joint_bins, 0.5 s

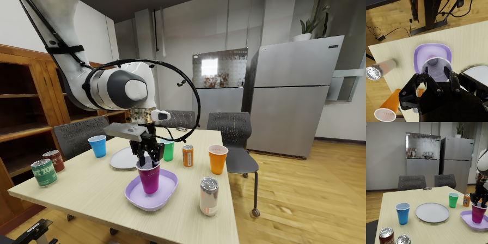R joints -13 12 2 -147 -4 159 2, 436 -76 121, -2 0 -100, 19 98 -1, 54. Camera 101 -292 388, 94 22 -27, 22 -97 -3

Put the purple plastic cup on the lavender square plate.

128 129 128 128 128 129 128 159
